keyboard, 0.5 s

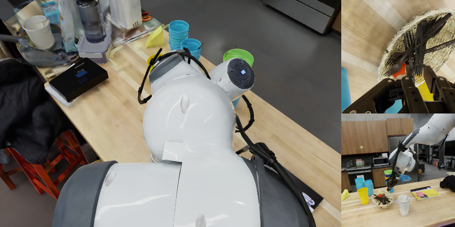R 46 694 579, -27 85 45, -95 -31 1, 24. Camera 813, -1 78 62, 100 1 0

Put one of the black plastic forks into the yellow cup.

> a9 r3 w10 i2 q3
